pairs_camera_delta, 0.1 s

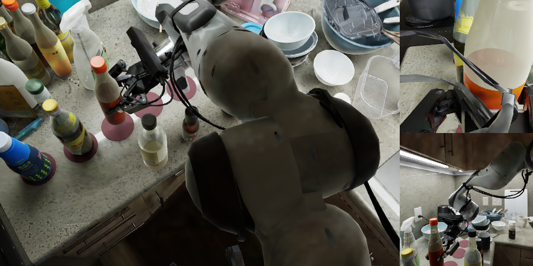R -233 -75 779, -84 54 7, -50 -80 33, 56. Camera 853, 7 -38 -92

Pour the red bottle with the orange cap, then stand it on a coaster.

position x=-4 y=+21 z=+33 rotation rx=+1.9 ry=-0.3 rz=-1.9 grip=-40
